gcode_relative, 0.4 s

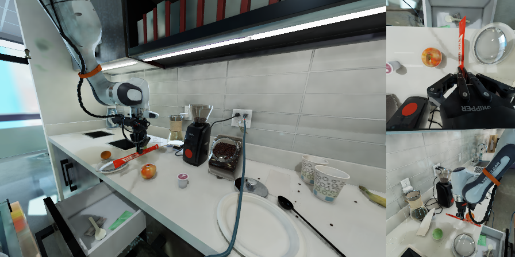R 463 110 100, -6 0 -100, 0 100 0, 9. Camera 91 -410 355, 85 48 -21, 50 -86 4

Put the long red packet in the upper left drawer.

G91 G1 X-0.3 Y0.3 Z1.6 A0.1 B-0.2 C0.0 S8.1
